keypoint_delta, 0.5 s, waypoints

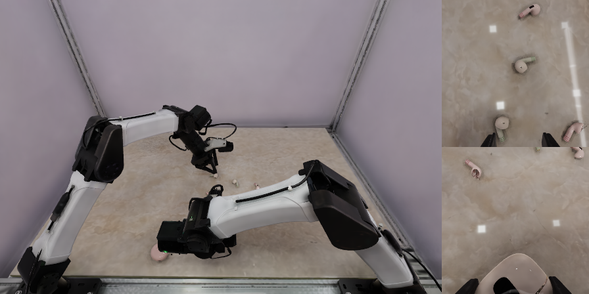R -9 585 340, 16 75 64, 99 -14 -8, 56. L -29 567 571, 52 85 -7, -7 -4 -100, 37. Camera 642, -1 64 77, 100 1 0

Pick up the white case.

R523506474525496504493448545 L519521455479465422515490420
